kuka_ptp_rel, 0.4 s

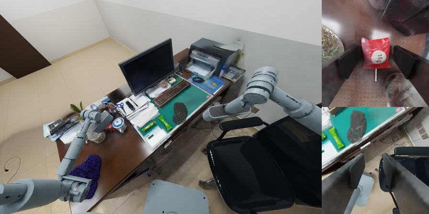R joints -163 -71 -154 -97 65 101 49, 597 -134 242, 32 11 -94, 33 -94 0, 36. L joints -117 -76 87 -104 -9 91 -65, 541 594 4, 19 10 -98, 89 -43 13, 70. Base. Head 14 54. Camera 261 12 777, 56 22 -80, 21 -97 -12

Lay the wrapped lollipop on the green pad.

R: GRIP(35.9)
L: PTP_REL {A1 -0.01, A2 -0.05, A3 -0.03, A4 0.00, A5 0.02, A6 0.01, A7 0.02}
L: GRIP(43.3)
